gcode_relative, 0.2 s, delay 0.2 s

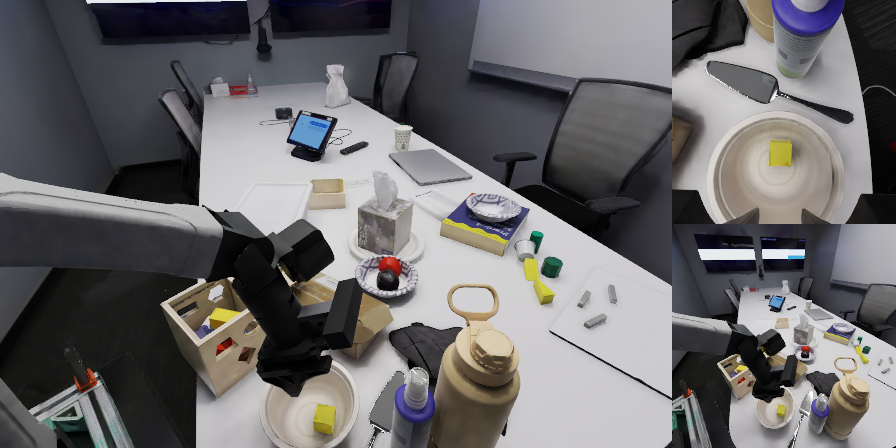R 296 -71 114, 19 -34 -92, -85 -53 2, 36. Camera 135 -328 561, 60 60 -52, 69 -72 -4

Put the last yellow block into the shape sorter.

G91 G1 X0.1 Y-0.2 Z0.4 A0.0 B0.0 C0.0 S35.5
